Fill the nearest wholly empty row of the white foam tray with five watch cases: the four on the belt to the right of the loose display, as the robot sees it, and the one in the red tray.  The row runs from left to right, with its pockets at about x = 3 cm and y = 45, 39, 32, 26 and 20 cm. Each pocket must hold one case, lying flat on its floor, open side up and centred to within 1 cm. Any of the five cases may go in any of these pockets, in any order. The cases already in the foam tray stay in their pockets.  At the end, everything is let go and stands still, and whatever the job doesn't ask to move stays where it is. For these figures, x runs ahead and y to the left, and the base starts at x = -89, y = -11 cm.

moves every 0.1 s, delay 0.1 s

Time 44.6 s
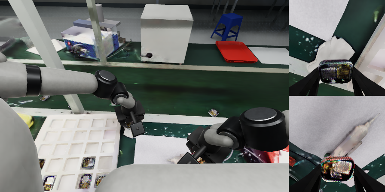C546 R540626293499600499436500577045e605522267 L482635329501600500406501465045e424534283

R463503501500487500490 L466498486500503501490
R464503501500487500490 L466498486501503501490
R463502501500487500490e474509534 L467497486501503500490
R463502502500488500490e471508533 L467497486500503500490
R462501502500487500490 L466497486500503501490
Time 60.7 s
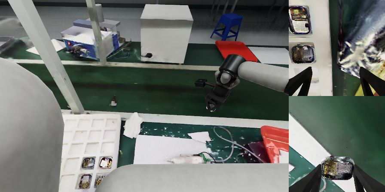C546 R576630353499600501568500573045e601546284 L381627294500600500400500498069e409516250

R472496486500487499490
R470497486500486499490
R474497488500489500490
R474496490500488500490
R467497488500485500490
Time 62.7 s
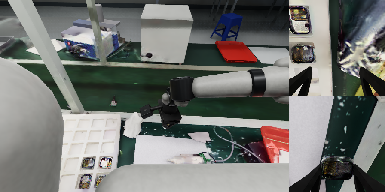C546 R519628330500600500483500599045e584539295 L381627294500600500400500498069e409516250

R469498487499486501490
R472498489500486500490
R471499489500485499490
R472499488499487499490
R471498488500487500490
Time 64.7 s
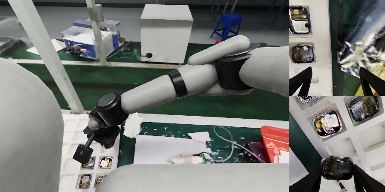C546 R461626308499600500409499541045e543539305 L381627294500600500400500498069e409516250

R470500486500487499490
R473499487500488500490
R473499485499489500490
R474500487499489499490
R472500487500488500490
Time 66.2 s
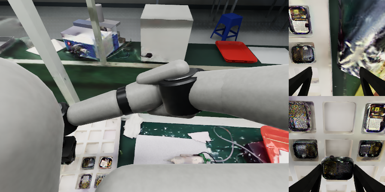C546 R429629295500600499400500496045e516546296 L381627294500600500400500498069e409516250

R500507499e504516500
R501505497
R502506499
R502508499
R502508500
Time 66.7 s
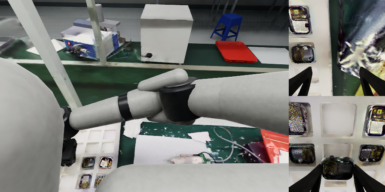C546 R429632295499600499400499496045e516551295 L381627294500600500400500498069e409516250

R502508500e504514499
R499505499e504514499
R501503497
R503502498
R503502500
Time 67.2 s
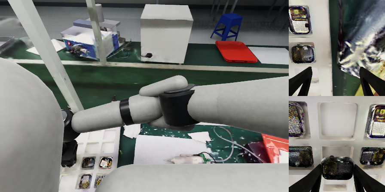C546 R428634295499600500400499495045e516554295 L381627294500600500400500498069e409516250

R502501500
R502501500
hold
hold
hold
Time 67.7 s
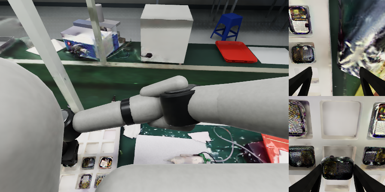C546 R429634295500600500400500496045e517555295 L381627294500600500400500498069e409516250

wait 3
R499502500
R498505500
R498506500
R499507500
R498504499e502510498
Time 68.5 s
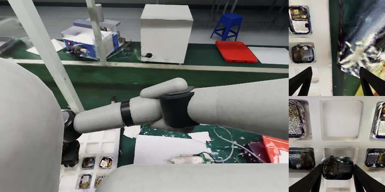C546 R430636295501600499400501497045e516556294 L381627294500600500400500498069e409516250

R498503500e503511498
R499501498500500500514
R501502499500500500513
R500501499500500500510
hold
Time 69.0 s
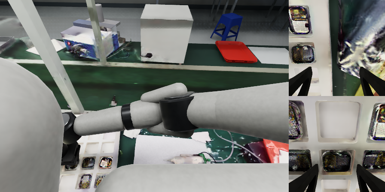C546 R428636295499600500400499496056e517558294 L381627294500600500400500498069e409516250

hold
hold
R502488500500500500513
R504475500500500500513
R510468502500500500507
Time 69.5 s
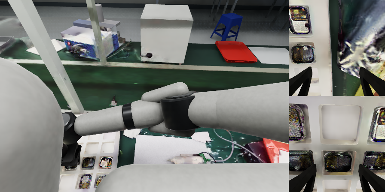C546 R429634294500600499400499495065e518558295 L381627294500600500400500498069e409516250

R517470503
R522480505
R521486507
R513493505
R505497503e502492503
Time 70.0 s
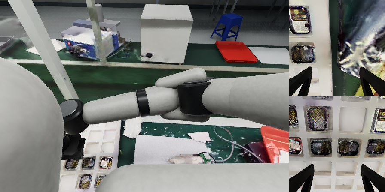C546 R436622294499600499400499494068e526554300 L381627294500600500400500498069e409516250

R501499502e499493501
R499499502
hold
hold
R503500501 L510500506500500500460
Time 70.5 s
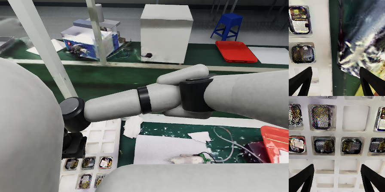C546 R437621295500600499400500495068e528552301 L381627294500600500400500498069e409516250

R508500501 L519500512500500500460
R511500499 L528501518501500500460
R511501500e508490504 L525499520501500500476
R508501501e504488503 L520500515501501499492
R506500502 L515501513
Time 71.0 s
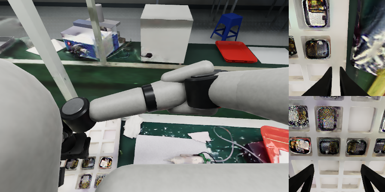C546 R440622295500600499400500495068e530550302 L389628298499600499400499498010e409516251

R505499500 L514502512
R505500499 L515503512
R504500500 L513503511
R503501500e500491501 L509501509
R503500500e500490501 L507502507
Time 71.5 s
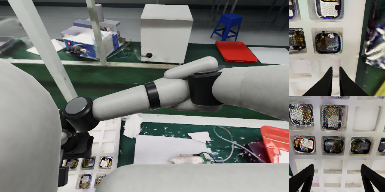C546 R442621295500600499400500495068e532548302 L394630301499600500400499498010e409517253

R502499501 L506504506
R501499500 L505505505
R502500499 L504505505
R503500500 L504506504
R503500500 L504506504
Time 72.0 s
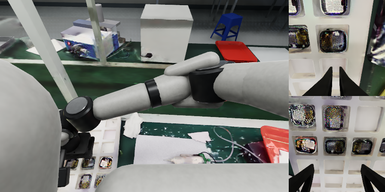C546 R443621295500600499400500495068e532546303 L396631303499600500400499499010e409518254

L503504503
L502502503
L501501503
L501501503
L501501503
L501501502
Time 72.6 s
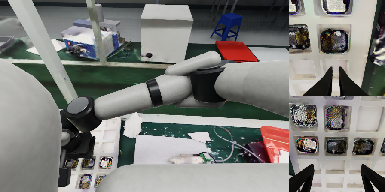C546 R444621295500600499400500495068e532546303 L397632303499600500400499499010e409519255

hold
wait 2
L500507499
L500513497
L501511496
L501509498
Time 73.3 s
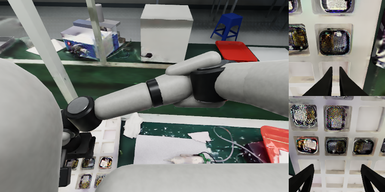C546 R444621295500600499400500495068e532546303 L397635303500600501400500499010e409520256

L500508499500499500500
L500507496
L501503495
L500500495
L500500493
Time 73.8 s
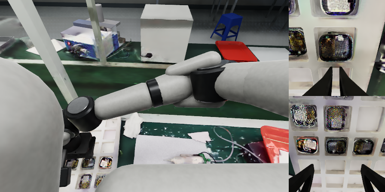C546 R444621295500600499400500495068e532546303 L397638303500600501400500498010e409522256

L500500493
L499499492
L499499493
L499499493
L498499494
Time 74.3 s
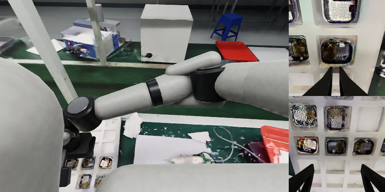C546 R444621295500600499400500495068e532546303 L397638301500600501400500498010e409521255

L499499494
L498499496
L499499497
L499499497
L498499497
L498499498
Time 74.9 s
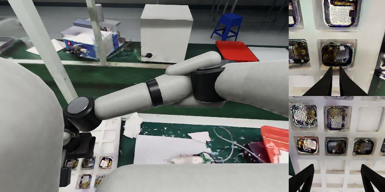C546 R444621295500600499400500495068e532546303 L397638300500600501400500497010e409520255

hold
hold
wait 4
L500488499500500500540
L500476499500500500540
L498467497500500500540
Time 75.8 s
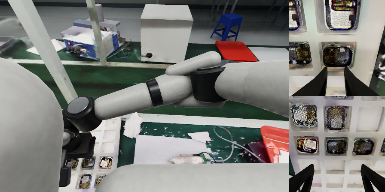C546 R444621295500600499400500495068e532546303 L398635298500600500400500498034e409519253

L498466493501500500526
L499474489500500500514
L499480488
L500489494
L500496498
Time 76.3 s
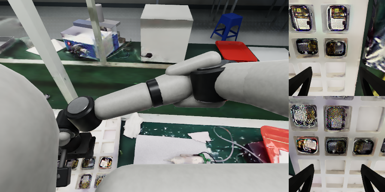C546 R444621295500600499400500495068e532546303 L397623294500600500400500498069e410511245

hold
hold
hold
hold
hold
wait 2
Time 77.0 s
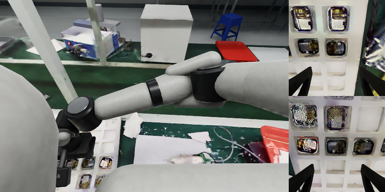C546 R444621295500600499400500495068e532546303 L397622294500600500400500498069e411511244

hold
hold
hold
hold
hold
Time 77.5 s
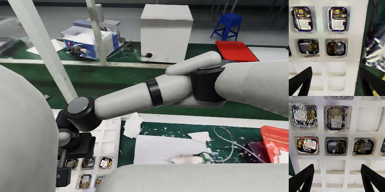C546 R444621295500600499400500495068e532546303 L397622294500600500400500498069e411511244

hold
hold
hold
hold
hold
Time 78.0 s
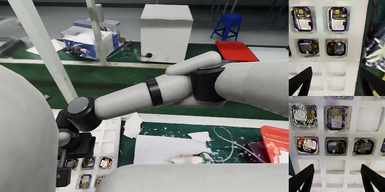C546 R444621295500600499400500495068e532546303 L397622294500600500400500498069e411511244

done
